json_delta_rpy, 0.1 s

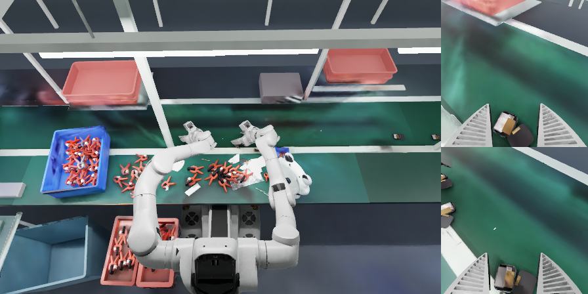R 706 -111 55, 43 42 -80, 70 -71 0, 73. L 733 210 59, 55 45 -70, 64 -76 1, 70. Camera -85 -25 1367, 49 1 -87, 0 -100 -1

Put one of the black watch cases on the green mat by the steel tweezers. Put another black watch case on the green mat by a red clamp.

{"right": {"position": {"x": -0.9, "y": -0.9, "z": -2.0}}, "left": {"position": {"x": -3.4, "y": 0.4, "z": -5.9}, "rotation": {"roll": 0.0, "pitch": 0.3, "yaw": 0.1}}}
